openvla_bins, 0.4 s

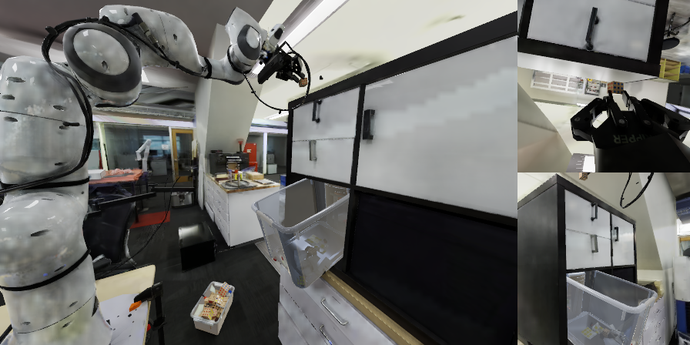R 183 -424 697, 82 27 51, -53 1 85, 29. Camera 523, 1 -99 -15

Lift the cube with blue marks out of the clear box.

141 149 143 126 128 129 1
